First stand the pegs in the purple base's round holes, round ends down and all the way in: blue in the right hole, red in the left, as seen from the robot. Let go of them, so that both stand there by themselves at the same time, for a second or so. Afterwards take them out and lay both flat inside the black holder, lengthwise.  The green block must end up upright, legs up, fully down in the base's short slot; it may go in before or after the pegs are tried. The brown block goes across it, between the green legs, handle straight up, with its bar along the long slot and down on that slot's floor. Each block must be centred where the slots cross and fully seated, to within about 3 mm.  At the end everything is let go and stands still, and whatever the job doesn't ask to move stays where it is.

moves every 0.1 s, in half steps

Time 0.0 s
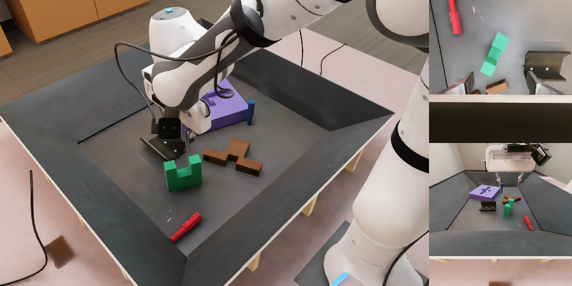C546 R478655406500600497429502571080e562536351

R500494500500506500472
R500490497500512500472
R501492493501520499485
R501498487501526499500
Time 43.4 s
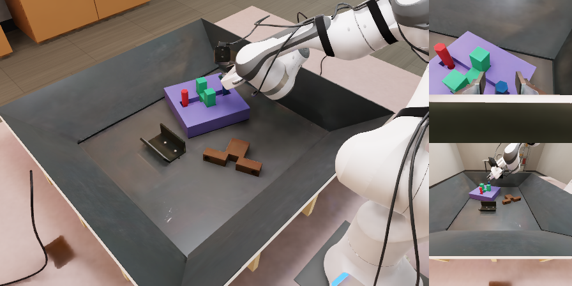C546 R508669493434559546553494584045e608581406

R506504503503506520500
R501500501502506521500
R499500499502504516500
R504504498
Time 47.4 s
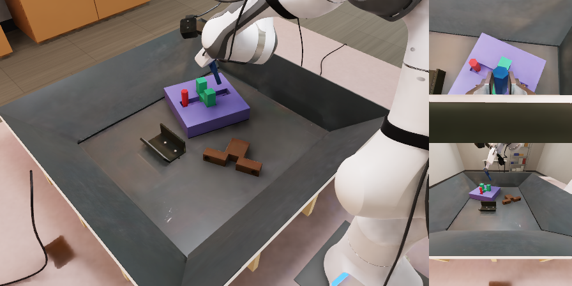C546 R495648481459583538564497577022e569546379

R468492472490504487490
R468510461483508475490
R460502464487506479490
R460500464488506480490
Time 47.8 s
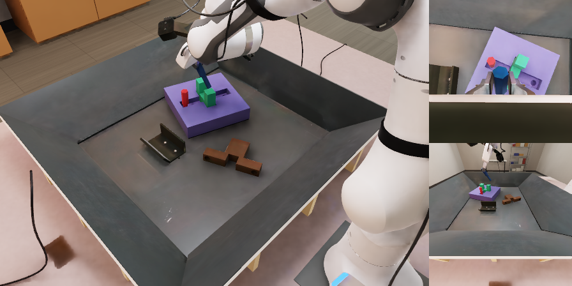C546 R487648473471590531566496575022e561545373

R477520469484508476490
R465516470487506479490
R451514464487504482490
R467524465485506478490
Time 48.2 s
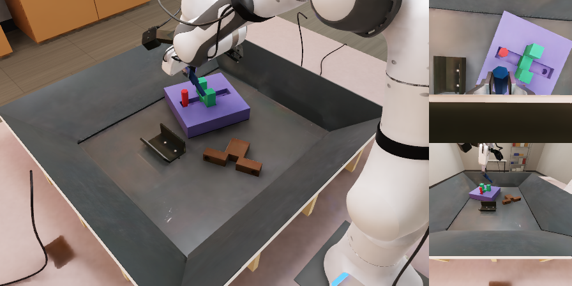C546 R481651466486596522568493573022e556546373

R464522468487506479490
R454524464488506480490
R464530465485506478490
R464532468487506479490
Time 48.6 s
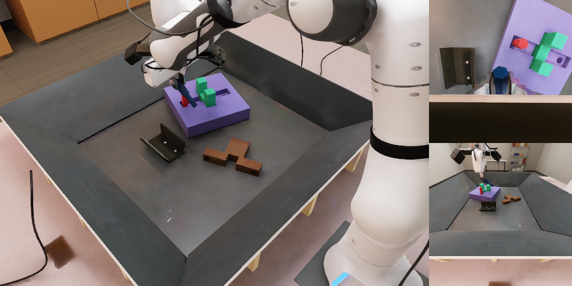C546 R472657458502599513570489571022e548551374

R458534468485506480490
R467536468484506479490
R465536470485504480490
R461542471485506480490
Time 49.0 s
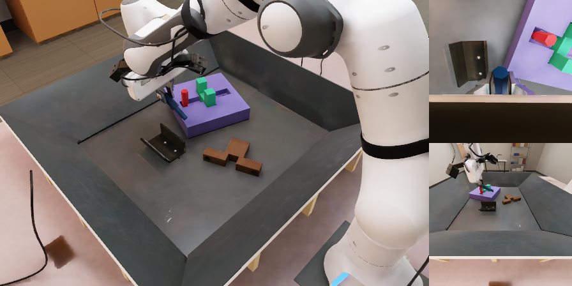C546 R465665451517599503571486569022e538560378

R468548470485506478490
R467548474485506480490
R470554477487506482490
R477556478485506480490
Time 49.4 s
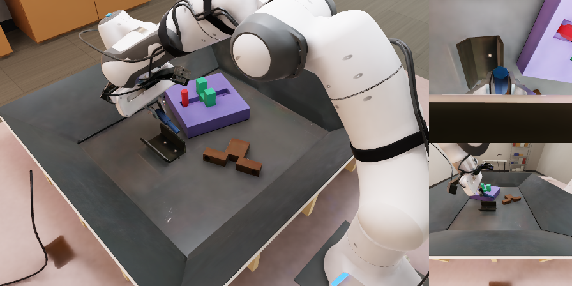C546 R459676445531595493572482567022e529573381

R477562481484506479490
R481560488487504485490
R490550496490502490490
R500536500493502493490
